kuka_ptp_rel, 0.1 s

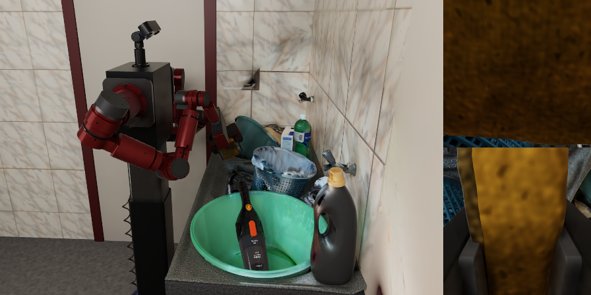R joints 145 -114 50 97 32 -111 63, 361 -52 279, 25 54 -81, -22 84 50, 17. L joints -88 -98 148 -119 -9 53 40, 376 -4 225, 37 -88 -31, -88 -22 -43, 78. Camera 490 -1494 791, -10 93 -34, 99 10 0

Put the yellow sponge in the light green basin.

R: PTP_REL {A1 1.64, A2 0.24, A3 1.66, A4 1.47, A5 1.71, A6 -3.22, A7 0.09}
R: GRIP(0.0)
L: PTP_REL {A1 -1.74, A2 -0.01, A3 0.15, A4 -1.02, A5 0.17, A6 4.44, A7 -1.87}
